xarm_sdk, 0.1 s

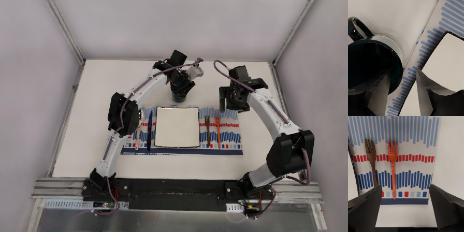R 319 -233 147, 40 0 -92, 1 -100 1, 69. L 444 -23 95, 21 -49 -85, -90 -43 3, 36. Camera -168 5 942, 49 1 -87, 2 -100 0
right.set_servo_cartesian([318.7, -232.8, 147.0, 179.4, -23.3, 0.9])
right.set_gripper_position(691)
left.set_servo_cartesian([444.4, -23.3, 94.6, 178.1, -32.0, -63.5])
left.set_gripper_position(361)

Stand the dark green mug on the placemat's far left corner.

right.set_servo_cartesian([318.6, -232.6, 147.0, 179.4, -23.3, 1.0])
right.set_gripper_position(698)
left.set_servo_cartesian([453.7, -30.8, 98.1, 180.1, -35.0, -63.1])
left.set_gripper_position(356)
